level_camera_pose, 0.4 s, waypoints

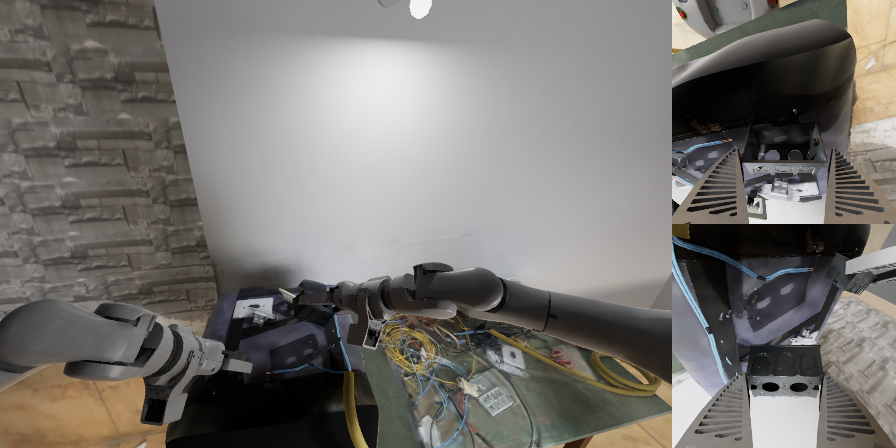R -40 484 555, -63 56 54, -76 -58 -29, 96. L -257 556 435, 6 83 56, -99 0 11, 114. Base. Camera 969, 0 41 91, 100 -1 0
R490621389437556554424442471096 L436639359506583556401500511114 B500500500

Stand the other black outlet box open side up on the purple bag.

R490621389437556554423442471092 L436639359506582556401500511100
